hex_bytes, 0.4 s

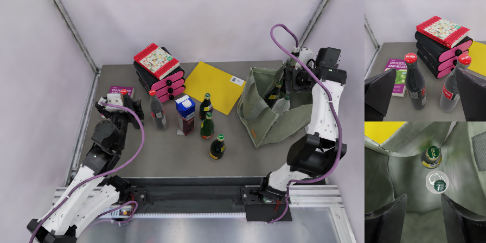R 412 704 552, -13 74 66, 98 0 19, 52. L -230 633 453, 0 -6 100, 100 0 0, 85. Camera 959, -3 87 49, 100 4 0

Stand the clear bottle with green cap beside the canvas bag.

7AF8C48EF7D77DA83065B800800800800800800008
